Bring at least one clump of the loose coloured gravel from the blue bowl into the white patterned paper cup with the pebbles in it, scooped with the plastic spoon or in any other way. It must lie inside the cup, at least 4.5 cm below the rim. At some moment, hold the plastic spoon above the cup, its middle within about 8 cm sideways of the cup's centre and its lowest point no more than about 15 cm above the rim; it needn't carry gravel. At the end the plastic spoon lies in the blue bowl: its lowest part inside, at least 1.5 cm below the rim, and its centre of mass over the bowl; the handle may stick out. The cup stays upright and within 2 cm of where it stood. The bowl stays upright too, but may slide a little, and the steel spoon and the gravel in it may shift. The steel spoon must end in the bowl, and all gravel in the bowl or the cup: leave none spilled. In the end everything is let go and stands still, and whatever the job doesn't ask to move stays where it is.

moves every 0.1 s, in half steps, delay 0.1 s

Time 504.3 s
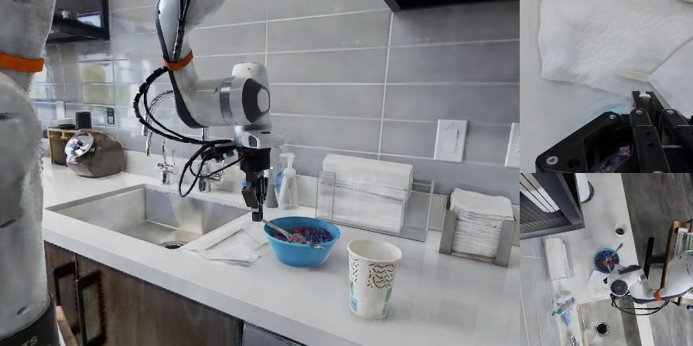C512 R500571444506600498530500595008e456436358

R478440505509498535491
R480430504511496541491
R482424507512494545491
R484428512511494541491
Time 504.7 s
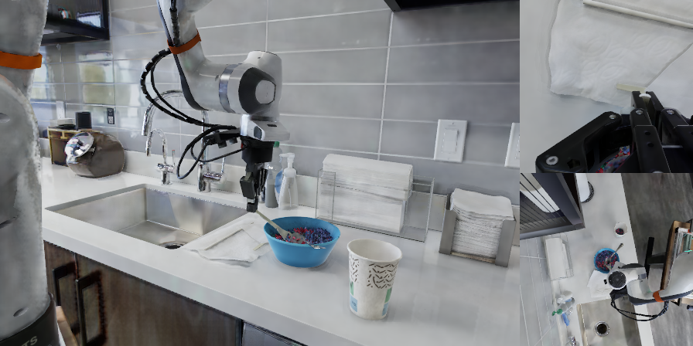C512 R497564445491600503532500595008e454434355

R483434514510494533491
R493436516509494529491
R502436517508494528491
R522442513509494529491
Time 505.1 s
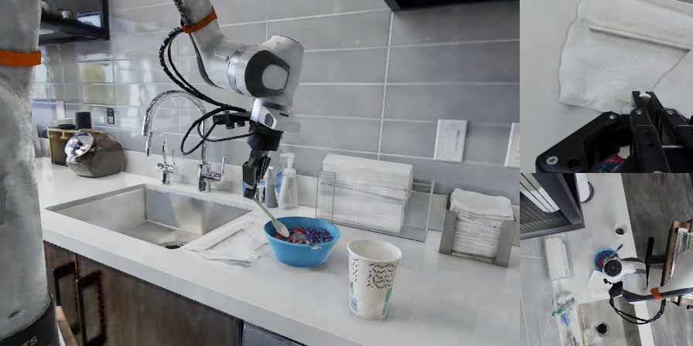C512 R495557445478597507532500595008e453433352

R536450511512494532491
R559460502513494536491
R578470496514494538491
R566484504512494532491
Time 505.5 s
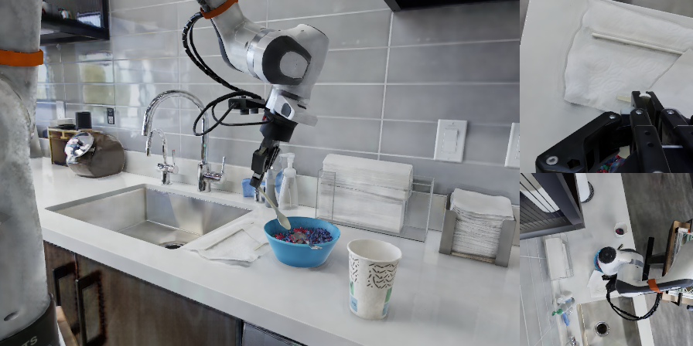C512 R498550443467594510532501595008e455433351

R561496506512494526491
R550502512510494523491
R539508514507494518491
R534514515506494513491
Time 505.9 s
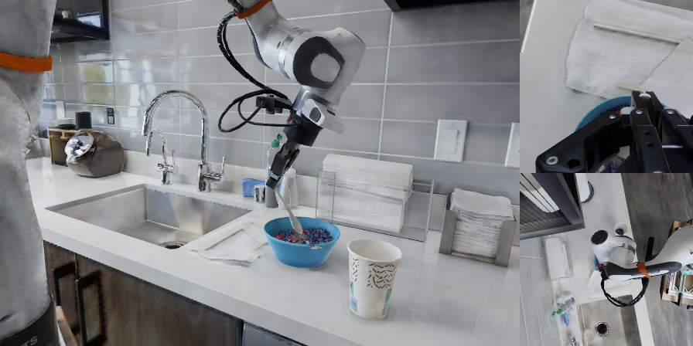C512 R507549440457590513531501595008e463436352

R526520515506494510491
R520522511505494506491
R520530511503494497491
R520538511502496490491
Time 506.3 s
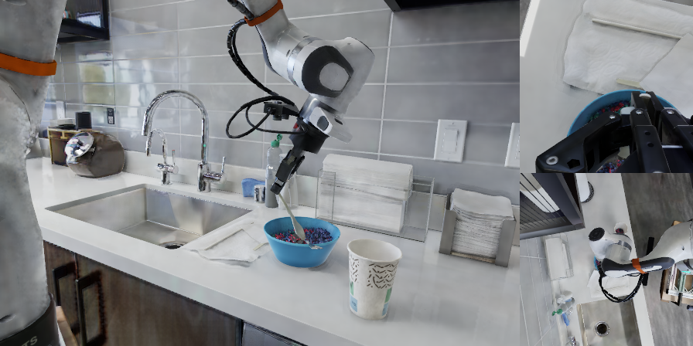C512 R510553440455588513531502595008e467439353

R515546514497496479491
R502552511494496471491
R491552511488496465491
R488550508487498461491
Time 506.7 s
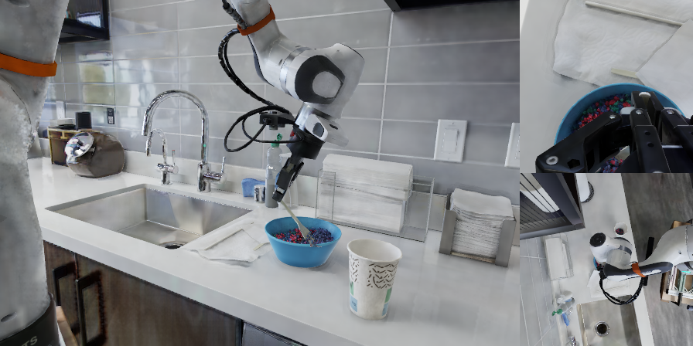C512 R511557442461591512530500595008e467439354

R494544500489498462491
R500538494490500464491
R511532491492500470491
R519528489493500474491
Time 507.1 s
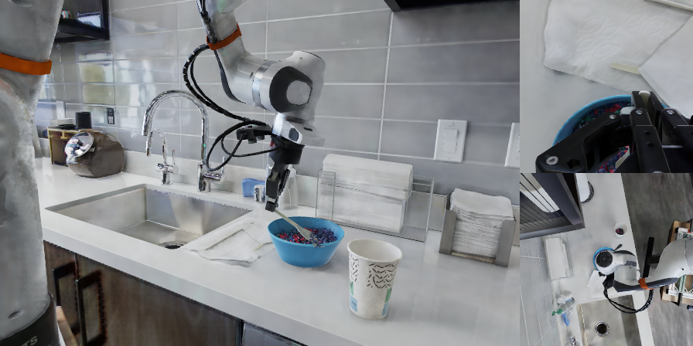C512 R508564444479598506529501596008e462438357

R526522488494502481491
R531516490495502485491
R530510492497502490491
R530508495498500491491
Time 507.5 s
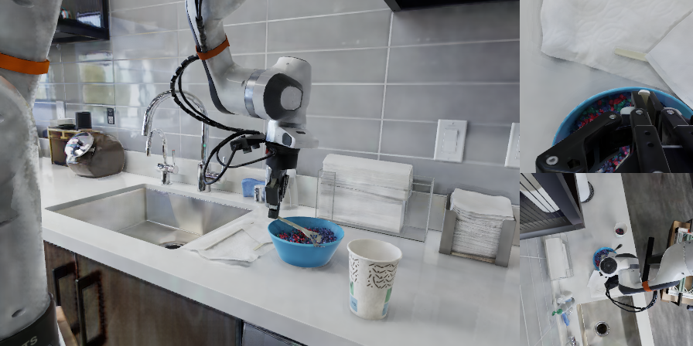C512 R510568442490599503529500596008e461438358

R521506500497500487491
R514506504494500481491
R501504507493500474491
R494502508491500471491
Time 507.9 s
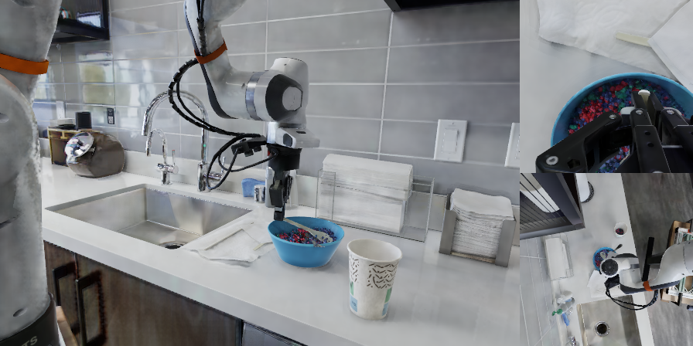C512 R513569441498600500529500596008e460438358

R488492508491500468491
R485484507491500468491
R484470506492500470491
R481460506494502471491
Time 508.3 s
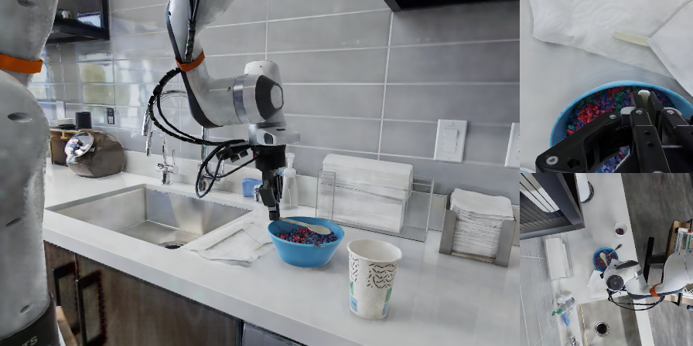C512 R510569443513599495528501596008e457437359

R474442507493502474491
R467430505492502475491
R472432501490502479491
R477440498491502484491
